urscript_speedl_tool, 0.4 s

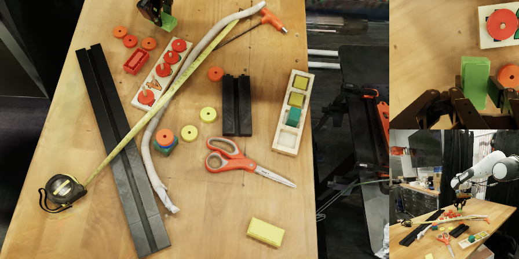R -86 638 624, 0 100 -1, -55 -1 -84, 32. Camera 685, -1 90 44, 100 1 0

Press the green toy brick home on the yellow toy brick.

speedl(in_tool([0.162, 0.112, -0.102, 0.00, -0.01, -0.07]), a=5)
rq_move(254)
